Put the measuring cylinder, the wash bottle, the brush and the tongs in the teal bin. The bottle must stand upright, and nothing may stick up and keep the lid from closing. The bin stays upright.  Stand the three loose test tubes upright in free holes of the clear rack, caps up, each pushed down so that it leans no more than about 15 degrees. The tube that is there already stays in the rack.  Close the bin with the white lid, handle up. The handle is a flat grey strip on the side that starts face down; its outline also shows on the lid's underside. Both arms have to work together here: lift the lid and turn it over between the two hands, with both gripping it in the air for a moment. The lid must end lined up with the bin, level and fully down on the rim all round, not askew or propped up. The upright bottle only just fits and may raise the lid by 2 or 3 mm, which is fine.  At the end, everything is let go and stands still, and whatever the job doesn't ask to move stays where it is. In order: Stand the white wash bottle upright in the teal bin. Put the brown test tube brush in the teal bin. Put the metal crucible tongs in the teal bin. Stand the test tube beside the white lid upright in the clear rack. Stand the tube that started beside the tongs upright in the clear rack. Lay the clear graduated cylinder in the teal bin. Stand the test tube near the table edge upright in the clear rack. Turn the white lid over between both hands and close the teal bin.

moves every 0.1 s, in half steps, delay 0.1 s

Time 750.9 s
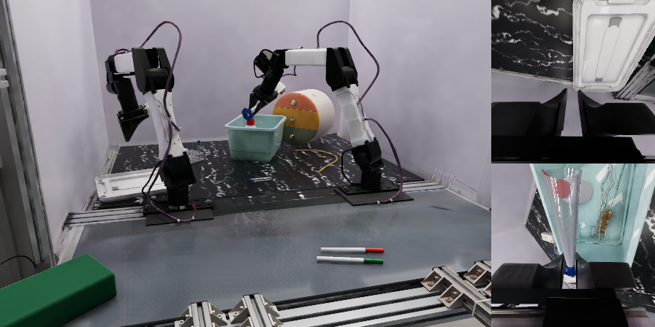C518 R507558615467581548575553461019 L398573560519598506541498409023

R502480502497500507490
R502480502497500507490
R502480502499500506490
R502480502499500506490
R505482503
R505482503
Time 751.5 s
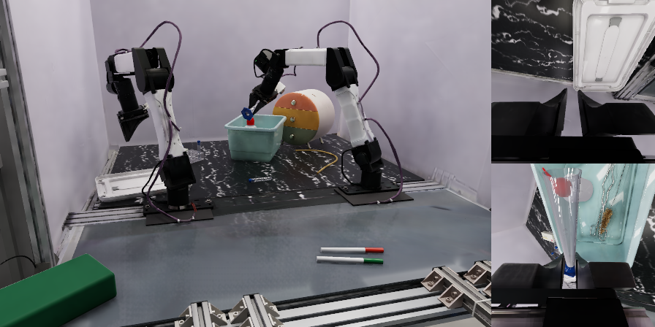C518 R507558615467581548575554461019 L398573560519598506541498409023

R505482503
R505482503
R505482505
R505482505
R505482505
R505482505
R505482505
R505482505
R505482505
R505484503
R504490501
R504496497
R501496496
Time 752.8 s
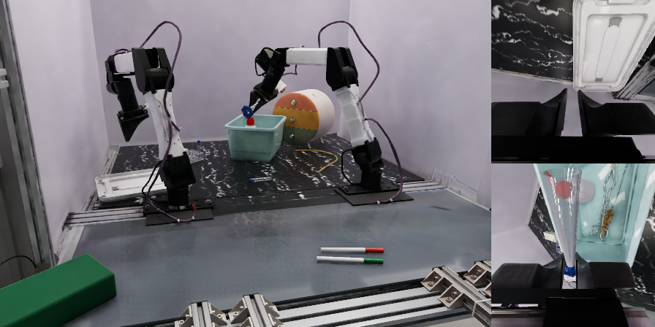C518 R507557616465581548574555461019 L398573560519598506541498409023

R501496496
R502496498
R500524500495500497490
R496550503493500493490
R495580505488502490490
R493606507486502486490
R493594505488500488490
R493596505488500488490
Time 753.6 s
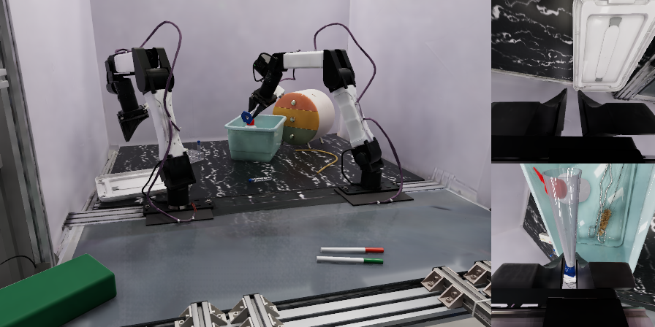C518 R507567617470585543576549457019 L398573560519598506541498409023

R493594505490500489490
R492576503493500491490
R492590503490500489490
R492596503490500487490
R492582501492500489490
